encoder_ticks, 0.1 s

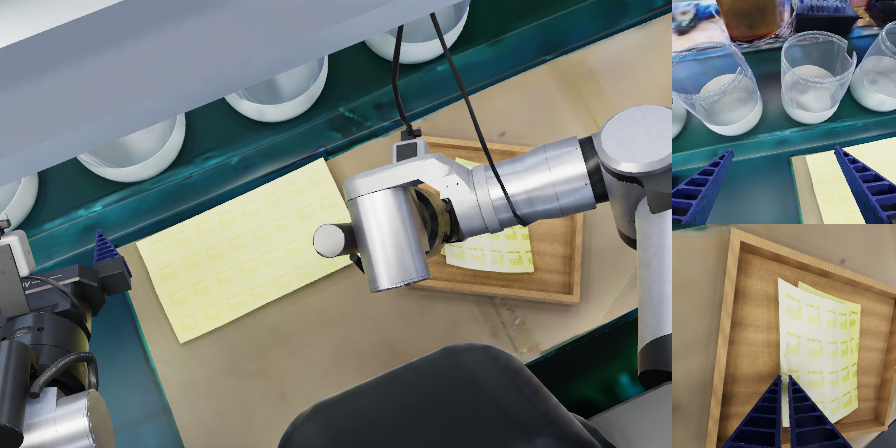R joints -65 -45 82 -102 -51 91 8, 322 -232 32, 15 -40 -90, -32 -88 34, 9. L joints -8 9 7 -137 14 83 92, 439 217 213, 80 -12 -59, -15 -99 1, 103. Camera 134 8 1120, 22 -10 -97, -40 -92 0
1313,1539,2977,882,1468,3089,2134,9,1958,2147,2126,487,2211,2997,3093,103

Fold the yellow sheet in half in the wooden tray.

1316,1548,2981,895,1474,3082,2134,0,1958,2147,2126,487,2211,2997,3093,103
